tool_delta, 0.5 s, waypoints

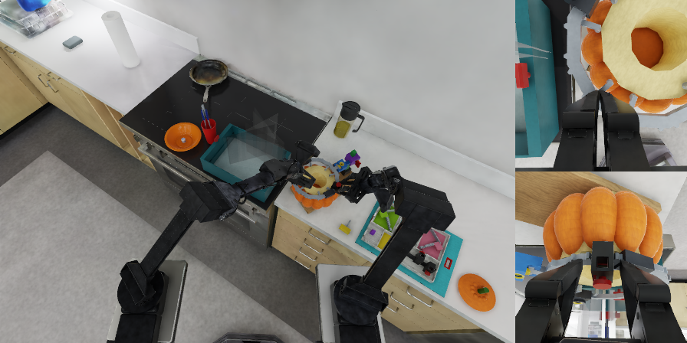R 320 931 487, -42 86 29, -56 0 -83, 38. L 154 934 522, 24 91 35, 83 0 -55, 0. Camera 1082, 1 86 51, 100 -1 0

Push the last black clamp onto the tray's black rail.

R500501502499500499462 L499500500500500500500
